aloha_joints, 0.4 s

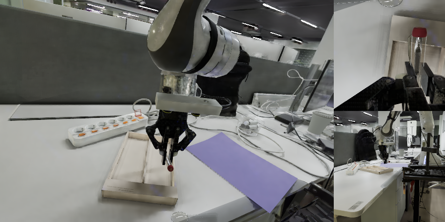R joints 2 11 12 -149 10 148 24, 368 113 83, -22 7 -97, 33 94 -1, 14. Camera 67 318 359, 80 -47 -36, -44 -88 17
[0.038, 0.184, 0.212, -2.598, 0.169, 2.588, 0.423, 0.16]

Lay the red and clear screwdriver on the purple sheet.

[0.005, 0.169, 0.195, -2.620, 0.157, 2.613, 0.374, 0.00]
